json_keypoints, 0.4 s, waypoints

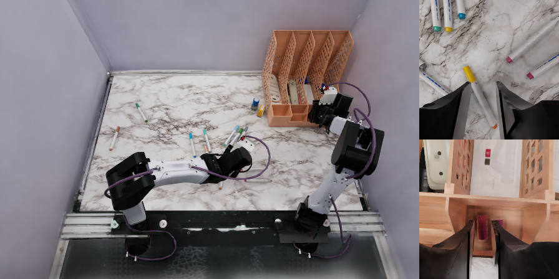R 465 -431 53, 79 6 -61, 6 -100 -1, 21. L 212 -47 76, 58 -38 -72, -61 -79 -8, 31. Camera -160 44 959, 48 -1 -88, -1 -100 0
{"right": {"points": [370.2, -437.7, 125.8, 464.1, -410.4, 53.3, 466.6, -451.6, 52.8]}, "left": {"points": [141.6, -2.1, 162.6, 196.0, -67.4, 74.0, 227.0, -26.9, 78.1]}}

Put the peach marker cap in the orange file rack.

{"right": {"points": [327.7, -437.1, 192.4, 421.3, -410.3, 119.4, 423.8, -451.1, 119.0]}, "left": {"points": [121.0, 5.8, 163.1, 212.2, -13.2, 82.8, 208.6, 40.4, 84.0]}}
